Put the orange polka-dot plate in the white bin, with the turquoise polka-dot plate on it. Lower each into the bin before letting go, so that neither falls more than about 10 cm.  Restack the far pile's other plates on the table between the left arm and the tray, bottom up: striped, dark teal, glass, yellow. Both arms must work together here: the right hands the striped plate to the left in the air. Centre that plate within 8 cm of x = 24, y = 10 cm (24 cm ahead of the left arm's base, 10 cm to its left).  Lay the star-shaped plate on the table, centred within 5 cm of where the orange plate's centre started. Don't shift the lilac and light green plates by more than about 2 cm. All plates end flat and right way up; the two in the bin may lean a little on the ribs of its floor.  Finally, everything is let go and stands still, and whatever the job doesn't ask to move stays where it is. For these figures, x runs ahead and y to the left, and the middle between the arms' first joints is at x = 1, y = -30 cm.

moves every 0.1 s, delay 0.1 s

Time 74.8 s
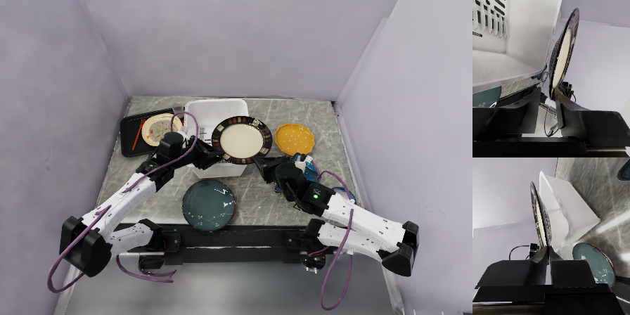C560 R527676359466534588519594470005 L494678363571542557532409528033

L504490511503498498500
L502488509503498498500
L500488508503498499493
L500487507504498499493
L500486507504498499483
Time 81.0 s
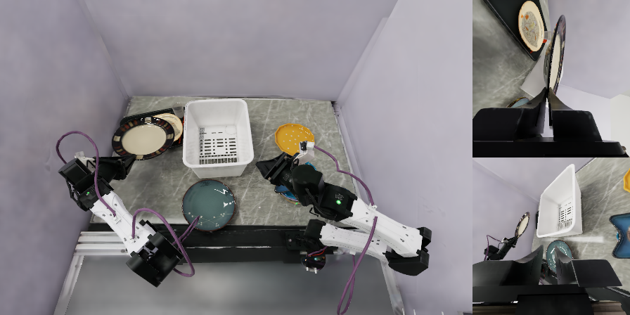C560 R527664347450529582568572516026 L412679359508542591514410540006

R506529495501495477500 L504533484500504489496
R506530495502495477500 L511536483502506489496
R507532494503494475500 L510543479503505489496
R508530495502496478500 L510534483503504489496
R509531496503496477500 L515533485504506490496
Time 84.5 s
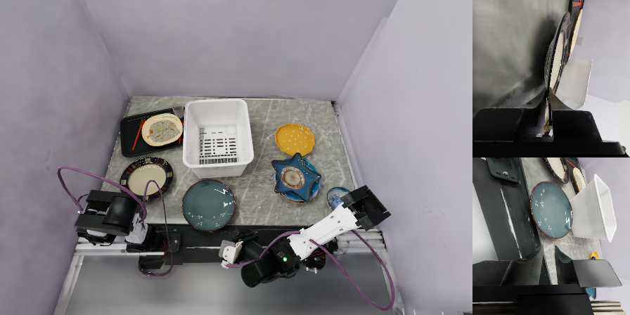C560 R505711299431545557518435573026 L407730340507541591506409541006

R507520510528489478500
R507520511528488478500
R507520513528488477500
R506519514527487478500
R505519516524488479500
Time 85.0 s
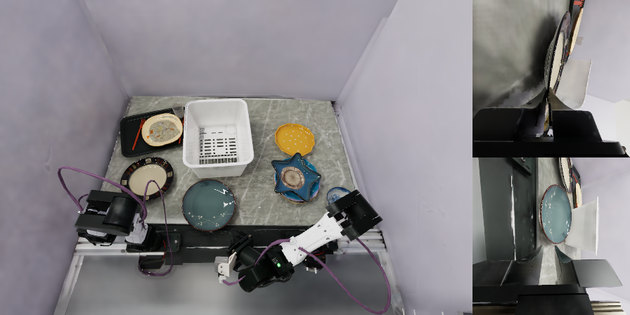C560 R502716298429543556495418557026 L408730340508541591504409541006

R505520517521490481500
R505518517517494484500
R507517517514497487500
R508517517511498489500
R509517518509500489500
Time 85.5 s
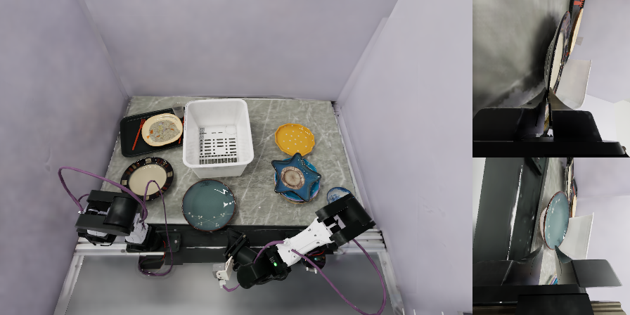C560 R499720300427542554480411542026 L408730340508541591504409541006

R510518518508500489500
R510518516507501490500
R512518515507501490500
R514517514507502490500
R515516514506502490500
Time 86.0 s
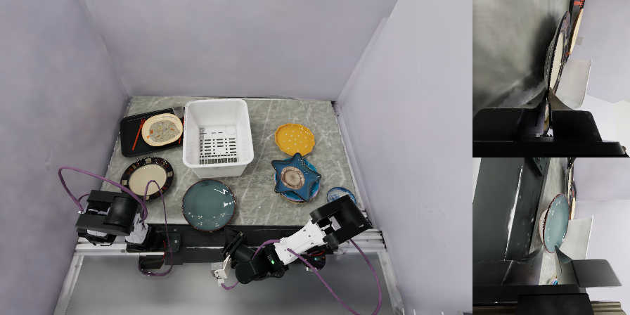C560 R497721301426541553479411539026 L408730340508541591504409541006

R516515513506503490500
R516515513506503490500
R517516513506503490500
R517515514506503490500
R516514513506503490500
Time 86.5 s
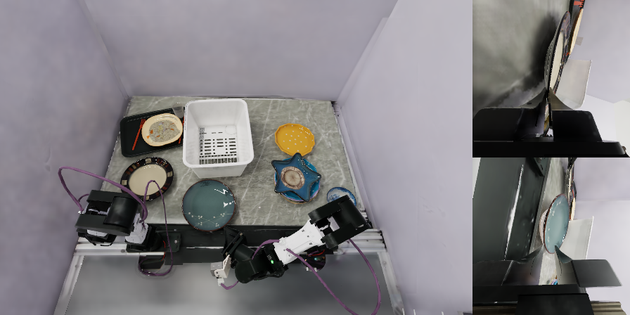C560 R497722302426541553478411539026 L408730340508541591504409541006

R513510510505502492500
R510506506504502494500
R507503504503501496500
R505501503502501498500
R502500502
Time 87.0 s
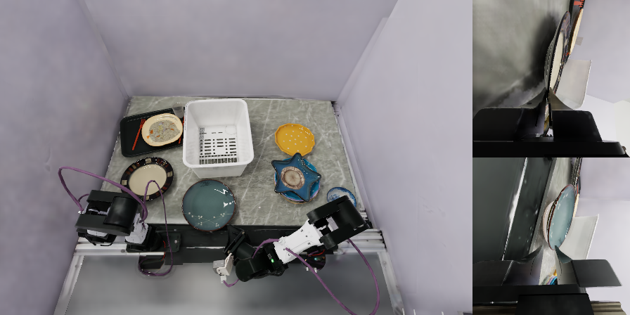C560 R500725305430545556472411536026 L408730340508541591504409541006

hold
R500498500
R499498500
hold
hold
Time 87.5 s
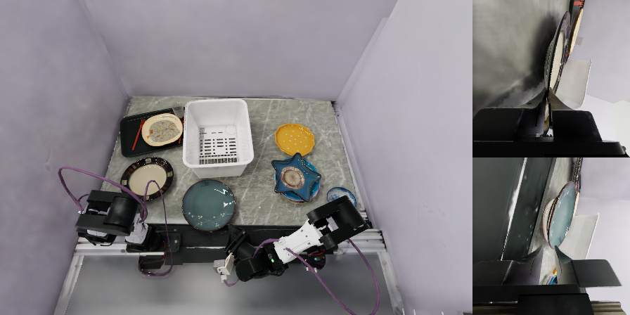C560 R501725305431545557471411535026 L408730340508541591504409541006

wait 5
R498500500498500500500
R496501501
R493503504494500498500 L499498501501500500514
R489505505491499497500 L499498501501500500511
R486507504490498497500 L499497500500500500525
R482506501490497498500 L499498499500500500515
R481506499492496499500 L499497496499500500511
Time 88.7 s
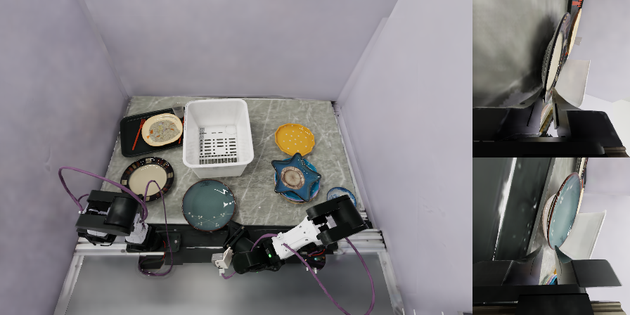C560 R501727310434549557470413539026 L408729340508540591504408540026

R481507499494496499500 L499496494
R483507499496496499500 L499494488
R483505498496496500500 L499493483
R483500495496496502500 L501489479
R483498493496496503500 L506485477497503498500
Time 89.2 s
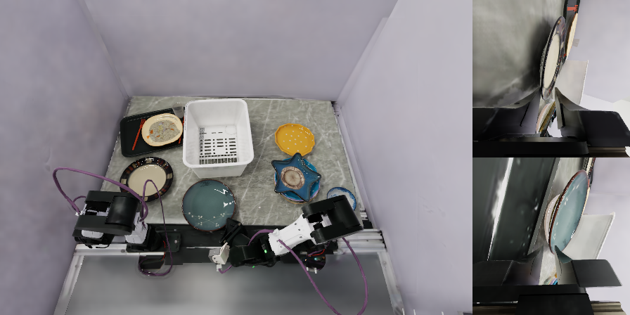C560 R499730312436553556467416542026 L405726337505539592505408539032

R485498492497496503500 L511475480493504498500
R486498492497497503500 L514467482490505497500
R487498493497497503500 L517462487485505497500
R487498493497497503500 L518461489480505496500
R489498494497497503500 L518471491480504493500
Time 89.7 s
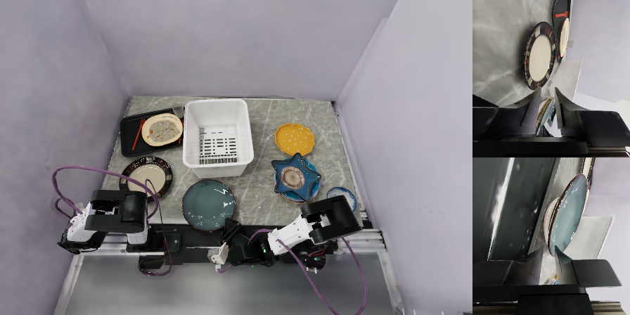C560 R497730312435553554467416542026 L402713333501541591511409541032

R492499495498498502487 L518474492479503490500
R496500497499499501487 L517477492478501487500
R499501499499500500483 L514482491480501488500
R501501500500500500492 L511487490481500491500
R501499500500500500489 L510500490484500491500
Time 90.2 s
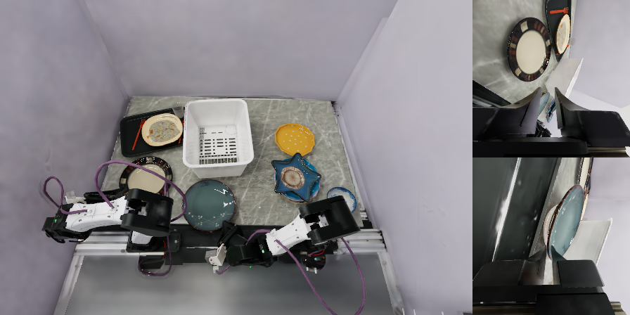C560 R495730310432552552468416544008 L404698333502552585512415552032

R502497500500500499495 L509508490486500492500
R502489500 L507511490488500494500
R501481500 L505511490489501496500
R502475500 L505511490490501497500
R502474500 L504511490490501498500
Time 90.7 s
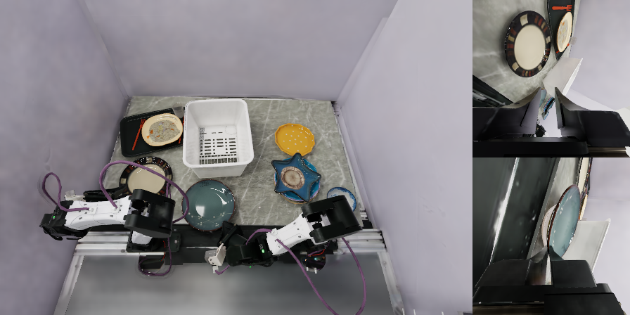C560 R494728310433553551467416544005 L405697333504556583507417556032

R501473502 L503510491491501498500
R500472503501502503496 L502508492492501499500
R498471504502503505496 L501506494494501500500
R497472504502504506496 L500504496496501500500
R496470505502504507496 L499503498
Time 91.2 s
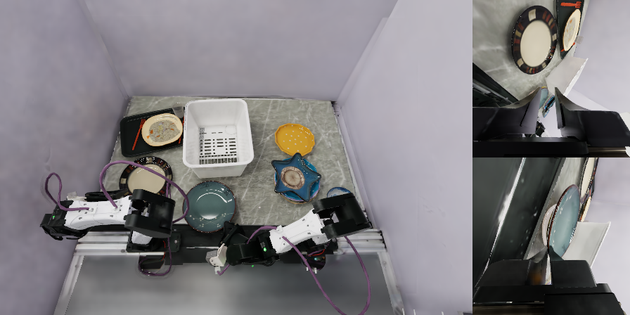C560 R496726309435559548460420544005 L406699331506562578505421562032

R495468505502504508496
R495466505502504509496
R494465505502505510496
R493467505502505510496
R493470505502505510496
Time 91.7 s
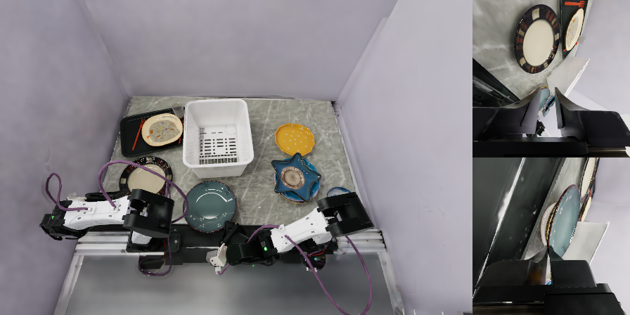C560 R497724309436560548458420544005 L406699330507563577505422563032

R494472505502505510496
R494473506502505510496
R494472506502505510496
R494472505502505511496
R494473505502505510496
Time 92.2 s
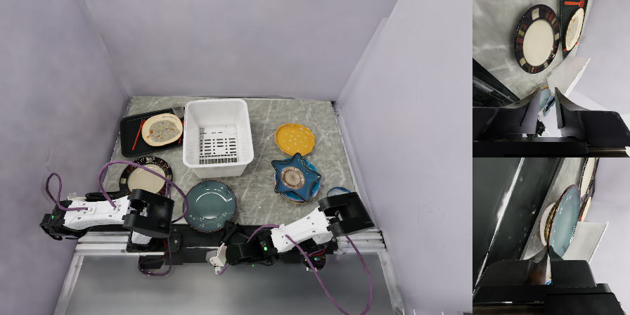C560 R496723309436560548459420544005 L406699330507563577505422563032

R496479506503505508496
R498488506504504505496
R501495505503503503496
R501499503502502501496
hold
